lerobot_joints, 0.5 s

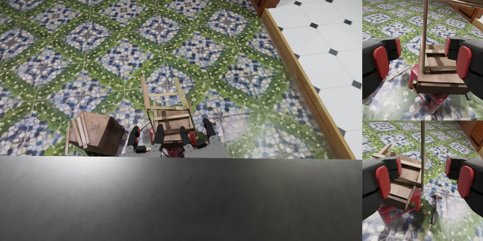R joints 82 -101 32 48 -99 -48 -79, 507 -74 138, 87 17 -46, 28 -94 20, 106. L joints -53 -101 137 -68 122 55 -123, 483 166 148, 90 -1 -43, 2 -100 7, 106. Torso joints 434. Base. Camera 137 -2 983, 43 0 -90, 1 -100 1
{"right_j1.pos": 81.7, "right_j2.pos": -101.5, "right_j3.pos": 31.8, "right_j4.pos": 47.8, "right_j5.pos": -99.2, "right_j6.pos": -48.1, "right_j7.pos": -78.7, "right_grip.pos": 100, "left_j1.pos": -53.2, "left_j2.pos": -100.6, "left_j3.pos": 137.3, "left_j4.pos": -67.8, "left_j5.pos": 122.3, "left_j6.pos": 55.0, "left_j7.pos": -123.3, "left_grip.pos": 100, "t1.pos": 433.9, "forward.pos": 0.0, "left.pos": 0.0, "turn_left.pos": 0.0}

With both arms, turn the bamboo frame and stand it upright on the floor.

{"right_j1.pos": 90.5, "right_j2.pos": -104.6, "right_j3.pos": 28.1, "right_j4.pos": 35.7, "right_j5.pos": -96.0, "right_j6.pos": -48.0, "right_j7.pos": -71.6, "right_grip.pos": 75, "left_j1.pos": -61.9, "left_j2.pos": -100.8, "left_j3.pos": 138.0, "left_j4.pos": -60.1, "left_j5.pos": 116.7, "left_j6.pos": 55.2, "left_j7.pos": -125.9, "left_grip.pos": 75, "t1.pos": 433.9, "forward.pos": 0.2, "left.pos": 0.0, "turn_left.pos": 0.0}
